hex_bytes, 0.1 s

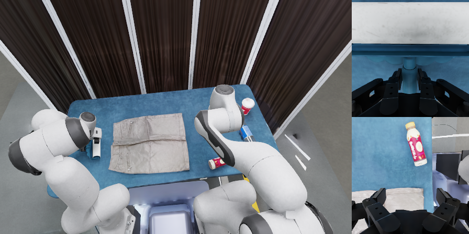R 182 891 493, 0 100 -5, 4 -5 -100, 85. L -573 1127 540, -42 91 -8, 21 1 -98, 26. Camera 1181, 0 83 56, 100 0 0

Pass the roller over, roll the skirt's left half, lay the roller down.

800800800800800800005810802821800800800FEE
